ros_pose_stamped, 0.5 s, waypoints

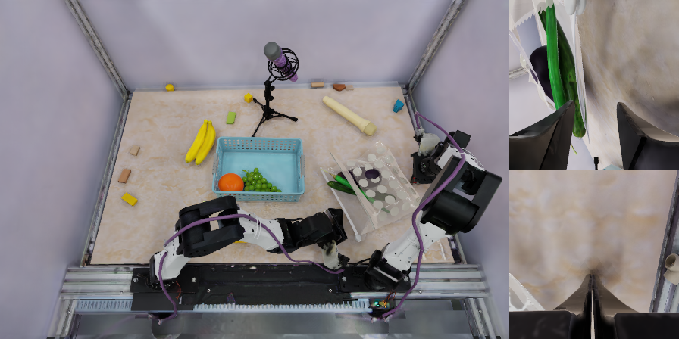R 317 -494 18, 41 2 -91, 1 -100 -1, 0. L 180 -211 44, 32 -79 -53, -19 49 -85, 42. Camera -159 13 964, 48 3 -87, 0 -100 -3
right_pose: {position: {x: 0.3168, y: -0.4944, z: 0.0177}, orientation: {x: -0.978, y: -0.004, z: -0.208, w: 0.007}}
right_gripper: {position: 0.0000}
left_pose: {position: {x: 0.1796, y: -0.2105, z: 0.0436}, orientation: {x: -0.166, y: 0.858, z: -0.478, w: 0.095}}
left_gripper: {position: 0.0420}

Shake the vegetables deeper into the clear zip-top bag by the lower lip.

right_pose: {position: {x: 0.3166, y: -0.4946, z: 0.0177}, orientation: {x: -0.978, y: -0.004, z: -0.207, w: 0.007}}
left_pose: {position: {x: 0.1910, y: -0.2383, z: 0.0370}, orientation: {x: -0.167, y: 0.856, z: -0.479, w: 0.096}}
left_gripper: {position: 0.0416}
